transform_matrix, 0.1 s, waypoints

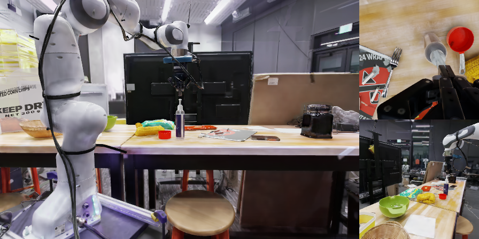R 503 -143 241, 0 0 -100, -22 97 0, 3. Camera -389 -572 237, 89 43 -13, 44 -90 -1
matrix: -0.975 -0.224 0.004 0.503 -0.224 0.975 0.000 -0.143 -0.004 -0.001 -1.000 0.241; gripper: 0.003

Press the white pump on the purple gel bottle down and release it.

matrix: -0.976 -0.219 -0.005 0.502 -0.219 0.976 0.001 -0.142 0.005 0.002 -1.000 0.285; gripper: 0.044
